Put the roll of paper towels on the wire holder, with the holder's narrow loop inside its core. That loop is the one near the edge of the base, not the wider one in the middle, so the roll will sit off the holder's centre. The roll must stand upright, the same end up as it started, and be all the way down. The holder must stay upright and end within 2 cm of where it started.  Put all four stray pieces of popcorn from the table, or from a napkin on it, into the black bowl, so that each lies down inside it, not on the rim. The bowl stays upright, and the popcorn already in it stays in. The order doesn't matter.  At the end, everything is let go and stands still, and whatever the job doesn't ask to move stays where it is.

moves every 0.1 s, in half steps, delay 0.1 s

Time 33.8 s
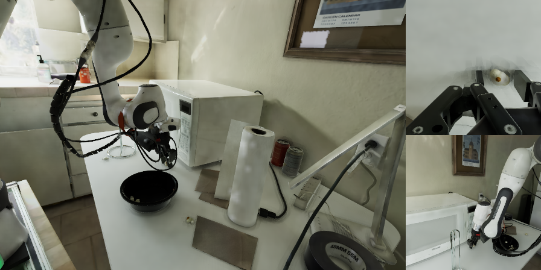C521 R469615442518597515429502570043e419464376

R498500506
hold
R500502502500500500460
R502502500500498500460
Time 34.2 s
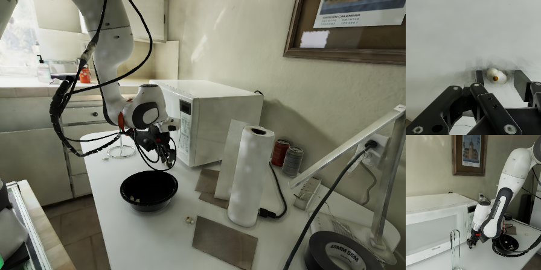C521 R468615442517597516430500571041e420464376

R500502500500496500461
R498502498498498500470
R498502498498498500479
R498502498498500500483
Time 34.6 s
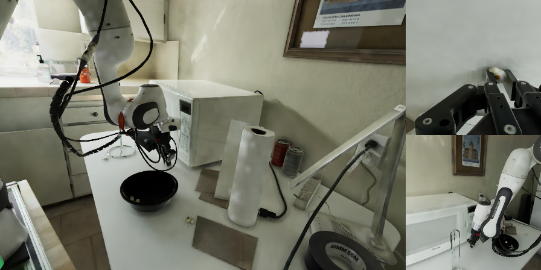C521 R469615443517597517429500571017e420464376

R498502498498500500483
R498502498498500500483
R498502498
R498502498
R498502498
R498502498
R498502498
R498502496
R498502496
R498502496
